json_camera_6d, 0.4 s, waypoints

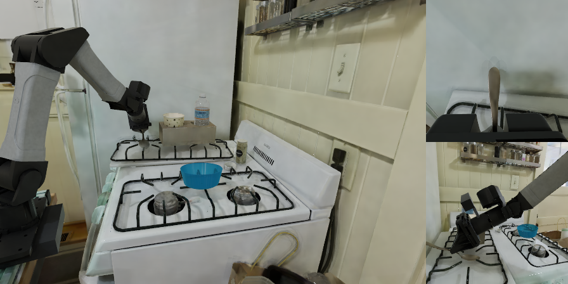R -295 -45 934, -21 14 97, 96 -18 23, 6. Camera 367, 4 -95 -31
{"arm": {"position": [-0.295, -0.045, 0.934], "rotation": [-0.201, -0.975, 0.093, 0.957, -0.175, 0.230], "gripper": 0.006}}

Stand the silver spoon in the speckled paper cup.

{"arm": {"position": [-0.271, -0.087, 0.907], "rotation": [-0.093, -0.996, 0.016, 0.994, -0.091, 0.059], "gripper": 0.000}}
